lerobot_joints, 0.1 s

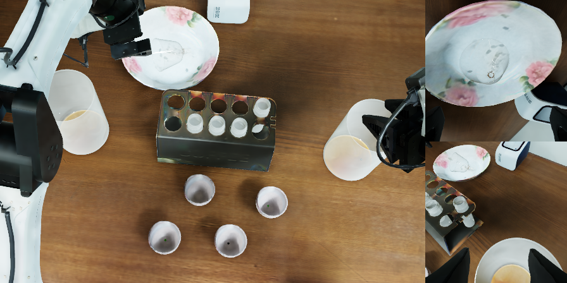R joints -31 74 54 -39 -53 -48, 321 -278 217, 66 54 -52, 59 -80 -7, 45. L joints -12 135 129 -64 16 -112, 519 105 134, 26 -34 -90, 96 18 21, 84. Camera 4 3 856, 38 -4 -92, 1 -100 4
{"right_j1.pos": -31.0, "right_j2.pos": 74.1, "right_j3.pos": 54.0, "right_j4.pos": -39.4, "right_j5.pos": -52.9, "right_j6.pos": -47.9, "right_grip.pos": 46, "left_j1.pos": -11.8, "left_j2.pos": 134.7, "left_j3.pos": 128.6, "left_j4.pos": -63.7, "left_j5.pos": 16.1, "left_j6.pos": -112.5, "left_grip.pos": 85}

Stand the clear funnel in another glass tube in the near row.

{"right_j1.pos": -31.0, "right_j2.pos": 74.0, "right_j3.pos": 55.8, "right_j4.pos": -39.9, "right_j5.pos": -54.1, "right_j6.pos": -48.6, "right_grip.pos": 47, "left_j1.pos": -12.2, "left_j2.pos": 137.0, "left_j3.pos": 127.1, "left_j4.pos": -63.3, "left_j5.pos": 16.3, "left_j6.pos": -114.6, "left_grip.pos": 84}
